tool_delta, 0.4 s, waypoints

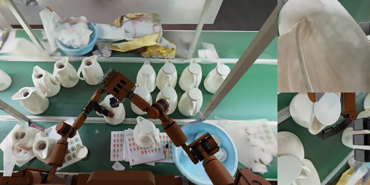R -156 1006 505, 10 99 -3, -5 -3 -100, 89, tips -132 -40 141, -193 -141 128, -171 -172 123, -145 -197 111. L -183 1143 494, 76 42 -50, 15 63 76, 65, tips -124 16 151, -174 141 116, -148 168 117, -114 185 102. Camera 1271, -1 88 47, 100 2 0

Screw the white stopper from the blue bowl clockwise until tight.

R501500495501499500499t500499500i500500500m500500500r499499500 L500500500500500500490t500500500i500500500m500500500r500500500
